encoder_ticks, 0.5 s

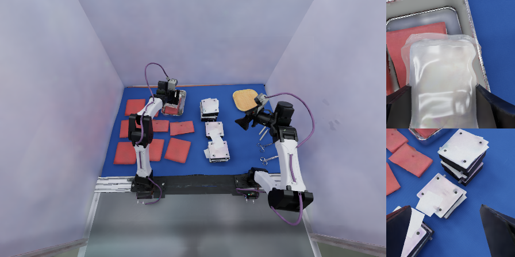R joints -8 56 60 -33 -49 -16, 282 -222 291, 67 67 -32, 67 -73 -12, 83. L joints -12 124 99 -16 10 4, 557 159 104, 69 -33 -65, -38 -92 6, 66. Camera -140 45 955, 47 -1 -88, -4 -100 0
1955,2687,2736,1671,1486,1867,83,1914,3457,3177,1865,2166,2097,66

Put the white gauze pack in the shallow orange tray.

2052,2745,2764,1701,1552,2091,76,1907,3289,3047,1889,2348,2196,40
